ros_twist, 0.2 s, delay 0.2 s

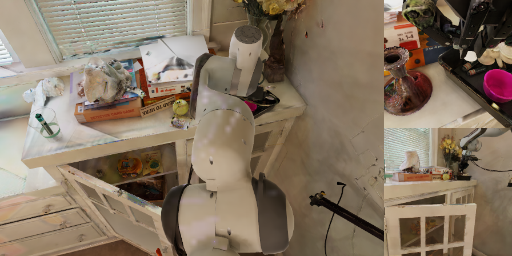R 692 -497 96, 30 -27 -91, -60 -80 3, 18. Camera 148 -3 747, 55 -30 -78, -48 -88 0

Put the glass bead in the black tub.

twist: {linear: {x: -0.007, y: -0.035, z: -0.061}, angular: {x: 0.00, y: -0.02, z: -0.02}}
gripper: {position: 0.000}
